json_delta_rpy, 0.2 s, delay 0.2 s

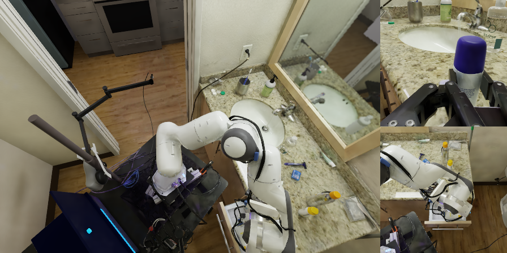R 407 236 67, -40 91 -15, 92 40 0, 35. Camera 296 -186 996, -35 39 -85, 74 67 0

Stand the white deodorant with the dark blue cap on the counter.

{"arm": {"position": {"x": 1.3, "y": -0.8, "z": -1.0}, "rotation": {"roll": 0.1, "pitch": -0.1, "yaw": -0.1}, "grip": 0.08}}
